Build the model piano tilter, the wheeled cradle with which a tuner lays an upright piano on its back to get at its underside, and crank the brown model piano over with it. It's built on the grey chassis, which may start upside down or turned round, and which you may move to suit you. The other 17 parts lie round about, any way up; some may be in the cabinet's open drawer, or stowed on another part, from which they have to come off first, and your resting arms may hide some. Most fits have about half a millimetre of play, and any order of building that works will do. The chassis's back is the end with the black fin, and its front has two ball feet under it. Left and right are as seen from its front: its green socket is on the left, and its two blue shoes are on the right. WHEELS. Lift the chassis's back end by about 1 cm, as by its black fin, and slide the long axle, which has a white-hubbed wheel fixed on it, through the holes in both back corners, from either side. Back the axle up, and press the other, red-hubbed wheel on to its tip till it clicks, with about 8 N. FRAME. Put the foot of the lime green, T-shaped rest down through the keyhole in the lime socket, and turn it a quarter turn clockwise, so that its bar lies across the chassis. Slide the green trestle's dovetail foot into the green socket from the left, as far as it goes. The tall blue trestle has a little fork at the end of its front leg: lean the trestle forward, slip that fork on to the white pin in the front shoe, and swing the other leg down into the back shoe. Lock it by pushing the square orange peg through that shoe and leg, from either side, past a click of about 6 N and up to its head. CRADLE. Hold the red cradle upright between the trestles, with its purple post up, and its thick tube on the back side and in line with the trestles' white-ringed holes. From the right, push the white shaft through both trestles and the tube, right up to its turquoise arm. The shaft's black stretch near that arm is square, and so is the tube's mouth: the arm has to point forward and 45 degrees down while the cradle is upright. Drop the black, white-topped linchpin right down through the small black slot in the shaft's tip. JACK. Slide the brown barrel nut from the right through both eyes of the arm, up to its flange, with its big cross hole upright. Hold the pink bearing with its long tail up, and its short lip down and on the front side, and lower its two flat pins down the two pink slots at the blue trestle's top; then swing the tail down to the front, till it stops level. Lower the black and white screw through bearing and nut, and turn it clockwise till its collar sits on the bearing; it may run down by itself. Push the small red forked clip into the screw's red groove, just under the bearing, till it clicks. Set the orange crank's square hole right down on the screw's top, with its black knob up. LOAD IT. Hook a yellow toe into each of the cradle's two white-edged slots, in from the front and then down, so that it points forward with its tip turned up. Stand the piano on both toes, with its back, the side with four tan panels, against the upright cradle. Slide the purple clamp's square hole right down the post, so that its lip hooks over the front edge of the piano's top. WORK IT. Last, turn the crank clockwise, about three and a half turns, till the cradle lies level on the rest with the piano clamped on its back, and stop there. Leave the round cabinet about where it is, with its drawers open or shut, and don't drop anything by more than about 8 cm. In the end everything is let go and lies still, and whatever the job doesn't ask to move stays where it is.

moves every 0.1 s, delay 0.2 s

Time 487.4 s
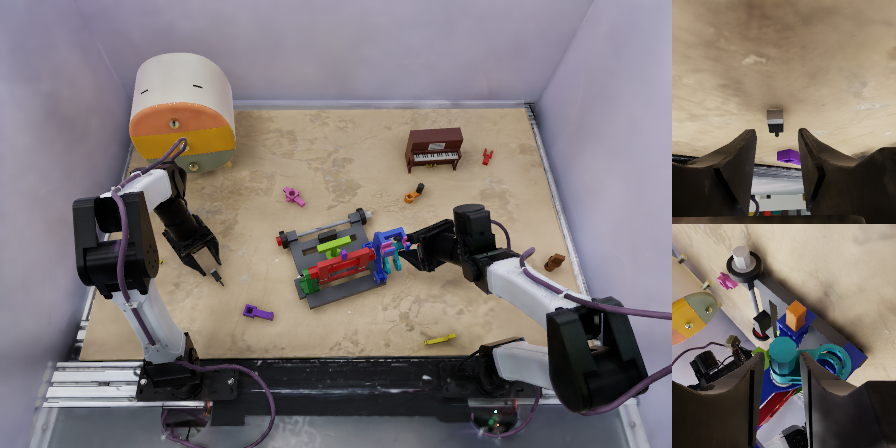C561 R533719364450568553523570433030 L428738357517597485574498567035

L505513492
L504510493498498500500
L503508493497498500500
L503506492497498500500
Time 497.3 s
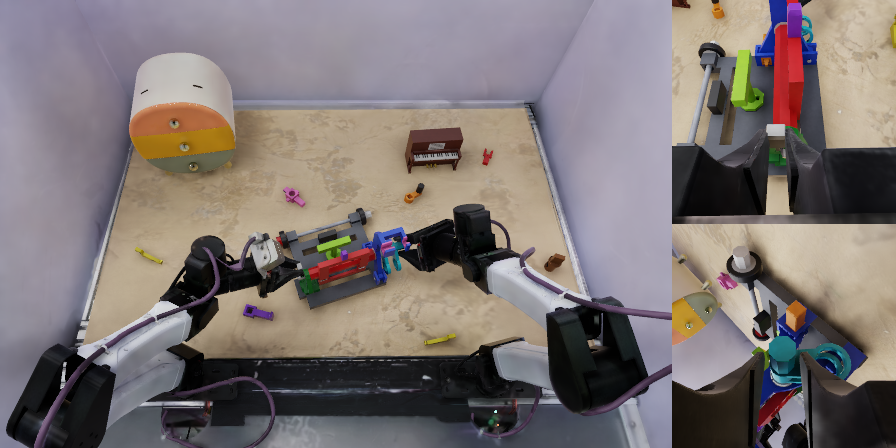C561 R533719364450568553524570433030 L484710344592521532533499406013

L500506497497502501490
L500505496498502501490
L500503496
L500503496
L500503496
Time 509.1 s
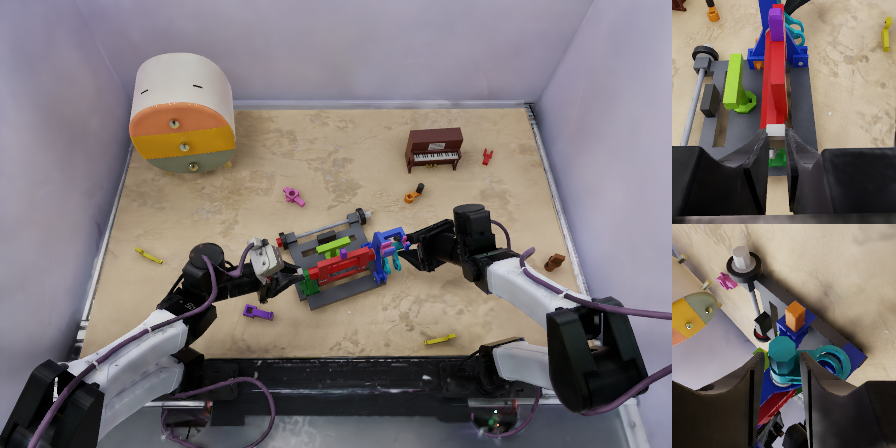C561 R533719364450568553524570433030 L485708341593519533534499406013

L502501497494504500490
L503504493493505500490
L504502491494506500490
L505499490495506499490
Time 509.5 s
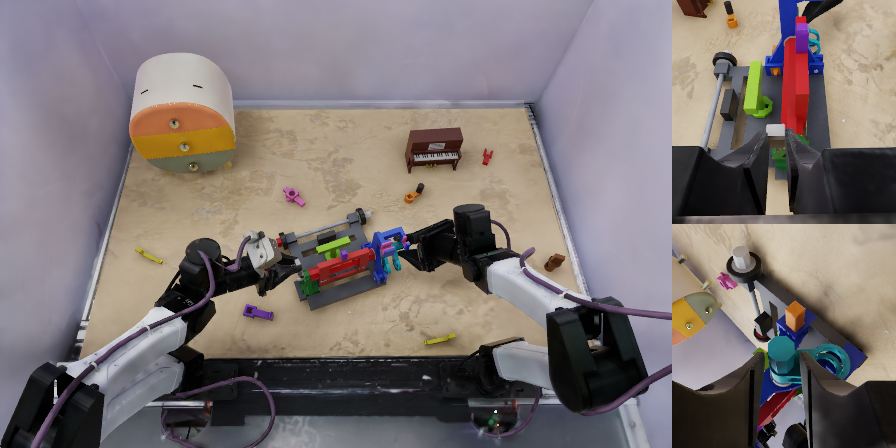C561 R533719364450568553524570433030 L483706345591518538538500408013

L505498490495506499490
L505498490495506499490
L505499490495506499490
L504501490495505499490
L502503492495504500490
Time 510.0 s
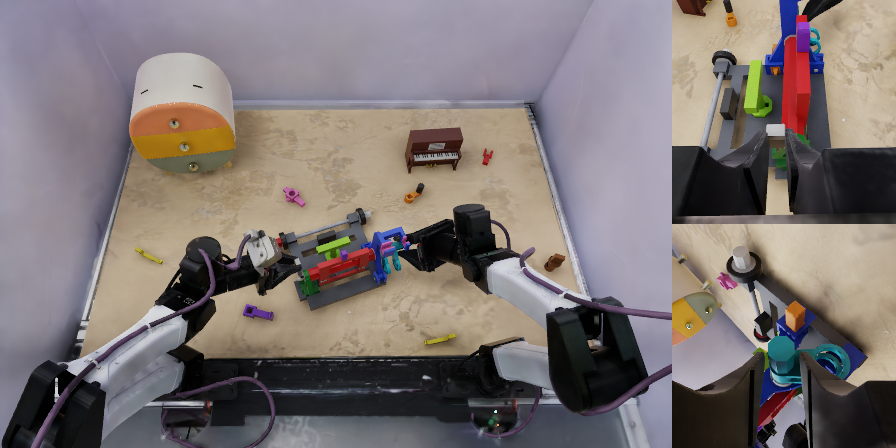C561 R533719364450568553524570433030 L484706345591518536537499407013

L501503494496502500490
L500501497
hold
hold
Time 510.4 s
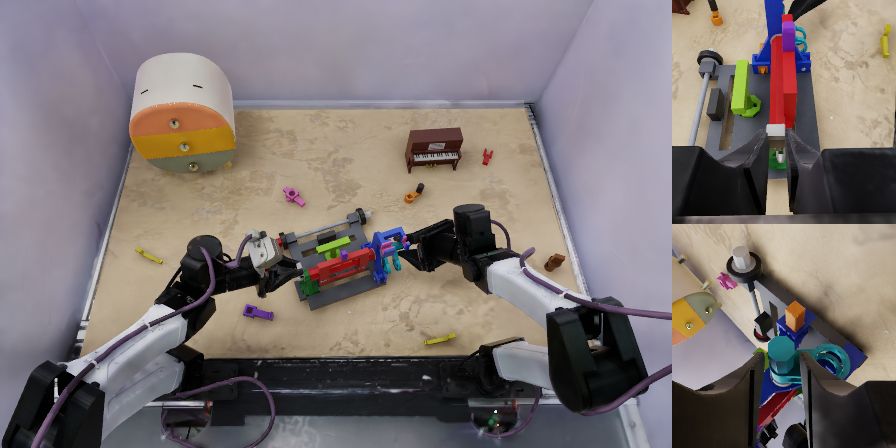C561 R533719364450568553524570433030 L484706342593519532533496406013

L500498501
L500498502
L500498502
L500499502
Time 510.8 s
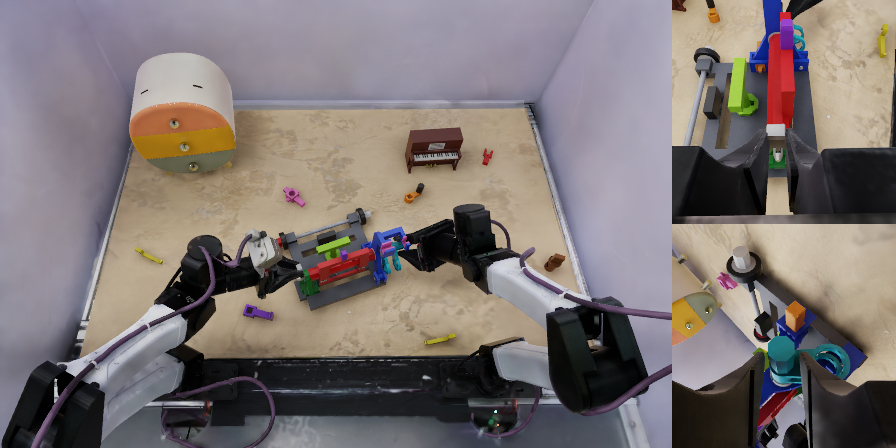C561 R533719364450568553524570433030 L484706342593520531533494406013

hold
hold
hold
hold
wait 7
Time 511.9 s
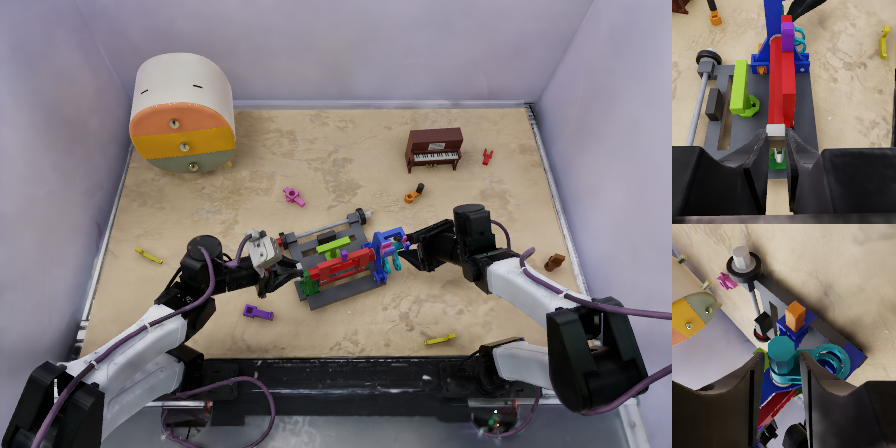C561 R533719364450568553524570433030 L484706342593519532533495406013

hold
L500501499
L501501498
L501502497
L501502497
L501502497
L501502496
L501502496
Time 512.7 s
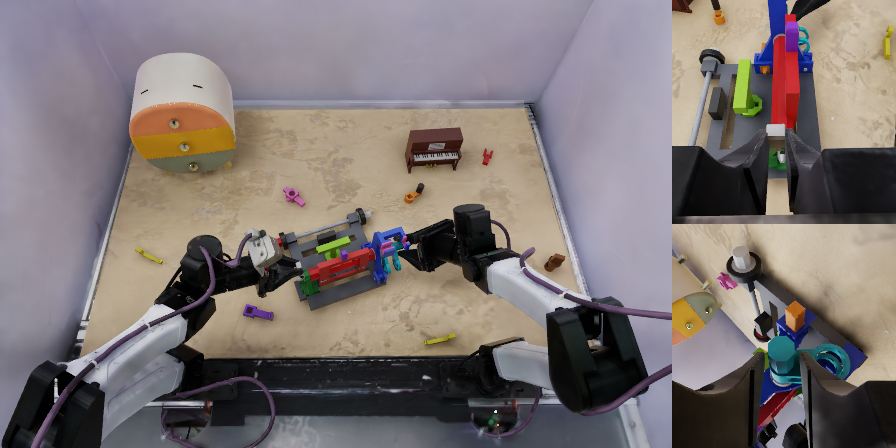C561 R533719364450568553524570433030 L484706343592519533535495406013

L501502496
L501502496
L501503496
L501503496
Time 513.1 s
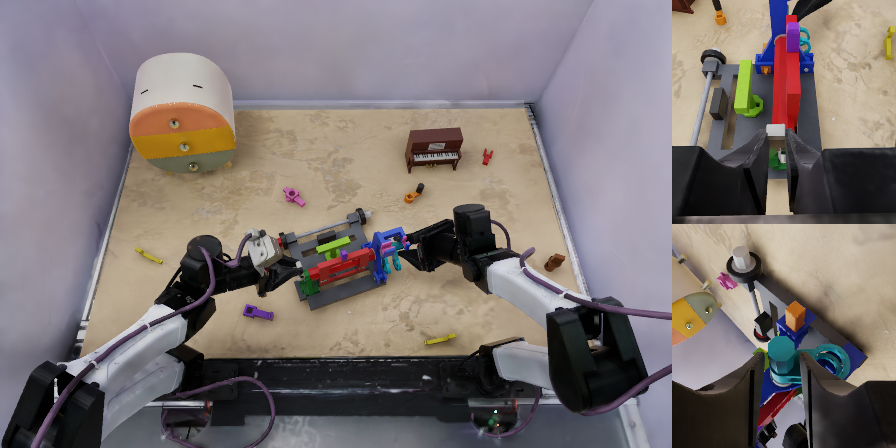C561 R533719364450568553524570433030 L484706343592519533535496406013

L500504497
L499504498
L499504499
L499502500
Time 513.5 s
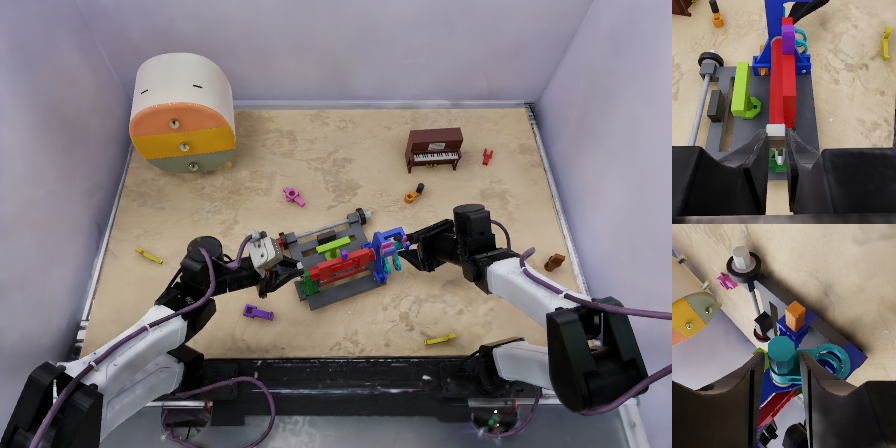C561 R533719364450568553524570433030 L485706342593519533534496406013

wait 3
L500502500
L500504499
L500505499
L500506500
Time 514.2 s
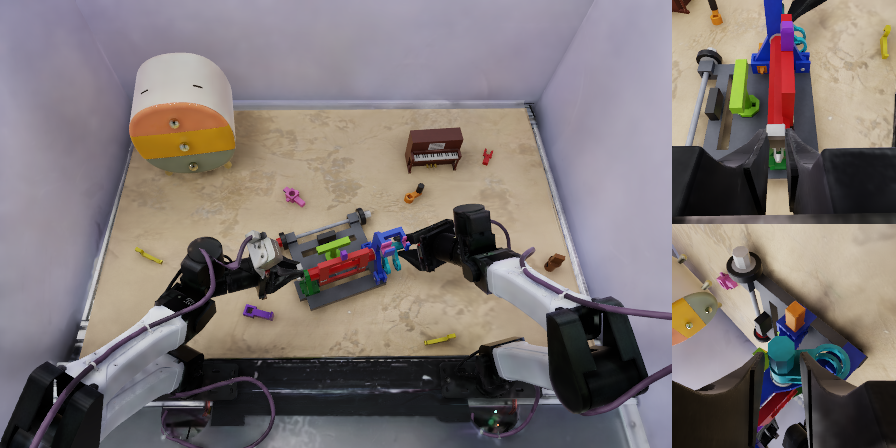C561 R533719364450568553524570433030 L485706342593519533534496406013

L500505500
L501504501
L500503500
L500502500
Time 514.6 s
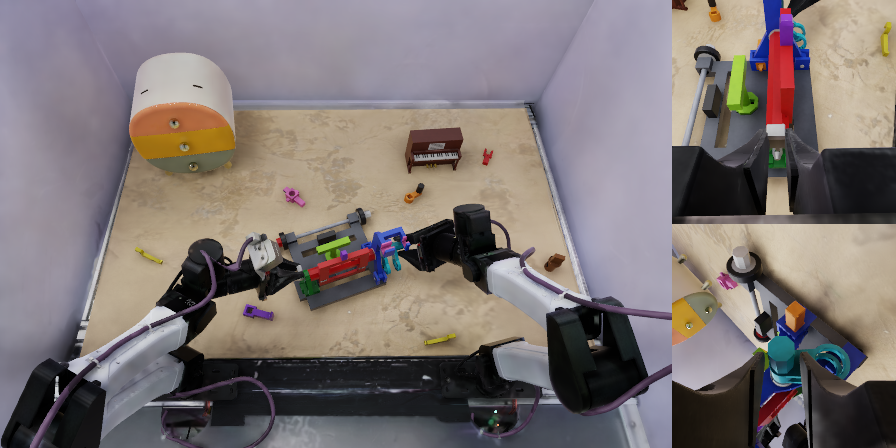C561 R533719364450568553524570433030 L484708342593519533534495406013

hold
hold
L500504500
L500506500
L500509500
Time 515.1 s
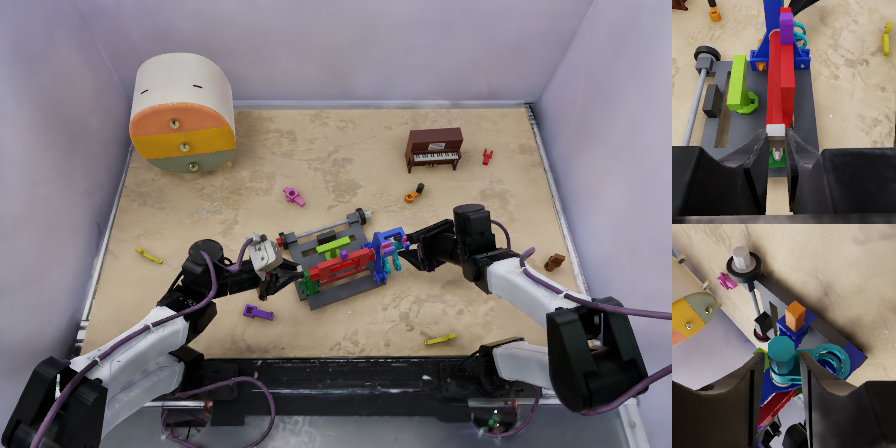C561 R533719364450568553524570433030 L484708342593519533534496406013

L500510500
L500510500
L500508501
L500505501
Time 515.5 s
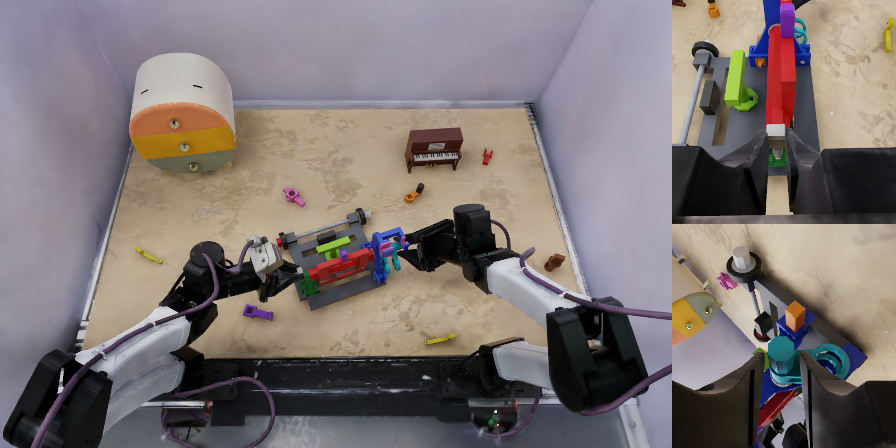C561 R533719364450568553524570433030 L484711342593519533534495406013

L500503500
hold
hold
hold
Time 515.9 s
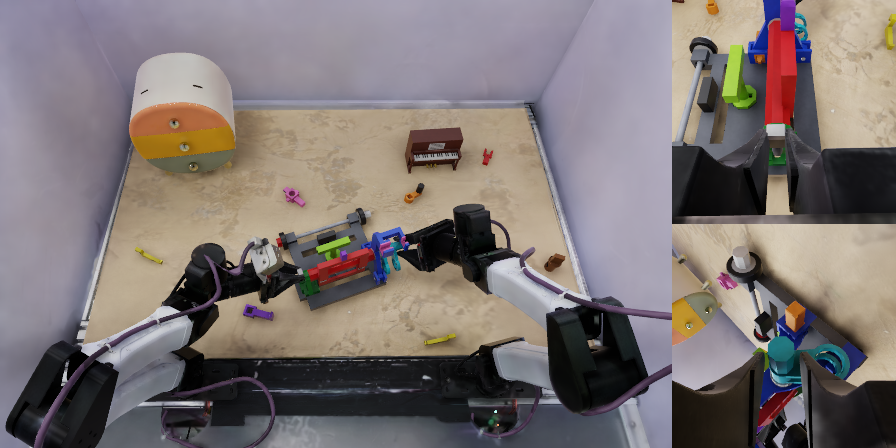C561 R533719364450568553524570433030 L484712342593519533534495406013

hold
L500500500500500500514
L500500500500500500509
L500500500500500500508
hold
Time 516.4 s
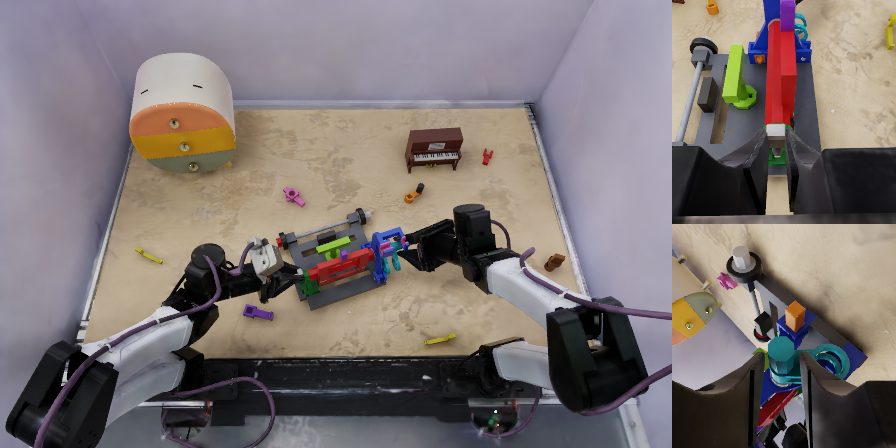C561 R533719364450568553524570433030 L484712342593519533534495406023

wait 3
R506497499 L494494499
R512494497 L488489497
R522489495499502498500 L477477495495496500500
R529484492499502498500 L469468495489493499500
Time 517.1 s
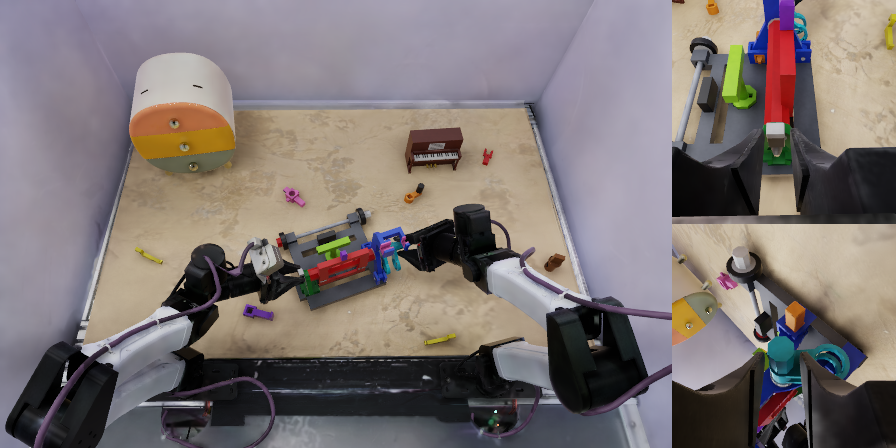C561 R534719364450568553523570432030 L484712342593519533534495406022

R534485491494507495500 L467463499478486498500
R537489492490511493500 L468465502467481495500
R544496492483519488500 L472476504457477493540
R553503491478525484500 L475484506452475491540
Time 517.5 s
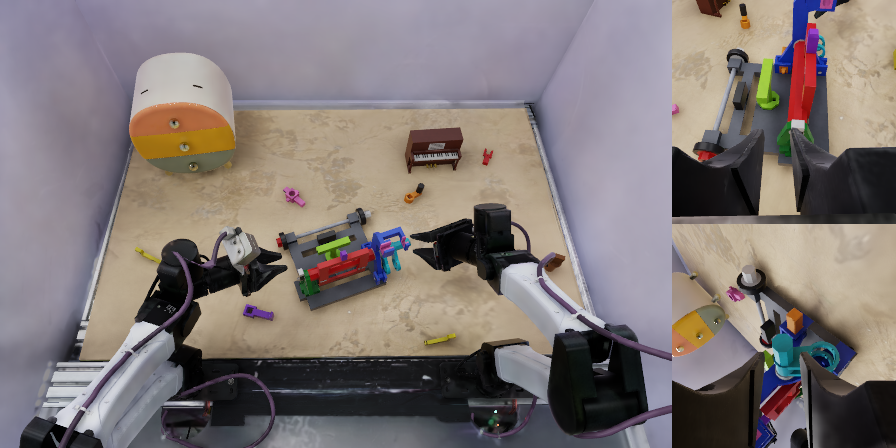C561 R543715364456570556520569430030 L475698344588515544545493411022

R563507490474531478500 L483491511451474492529
R569508489471535475500 L491495516451473494500
R574511488470536472500 L501505522451473499500
R578514485468537470500 L508512526452473503500
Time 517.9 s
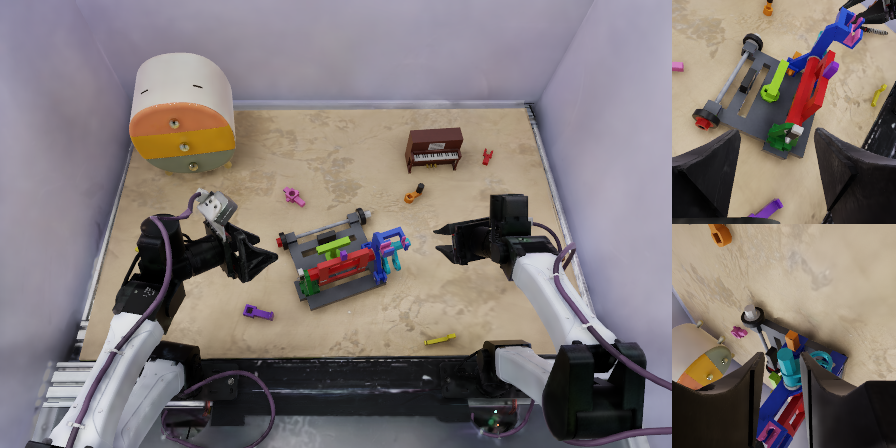C561 R557713365478582552512555418030 L468690349579527555561458433061

R582513482469536467500 L518520530455473510500
R583510480470535464500 L521525534458472516500
R585506480471532461500 L522528538464470522500
R587503479472530458500 L521531542469469526500
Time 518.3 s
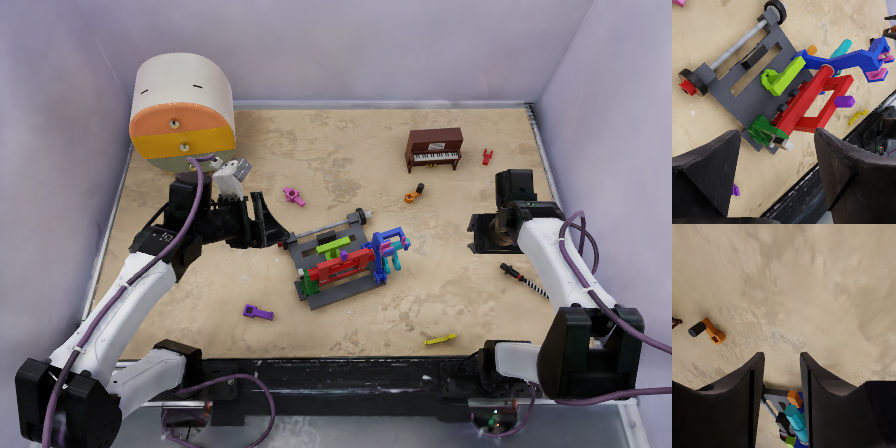C561 R577716367514594530495531405030 L473695359565557550574438474061

R590499478473527456500 L512536548473465529500
R591495478473524453500 L503539551476462530500
R583491478475519456500 L489540557480458529500
R574488480477514460500 L478540559483457527500
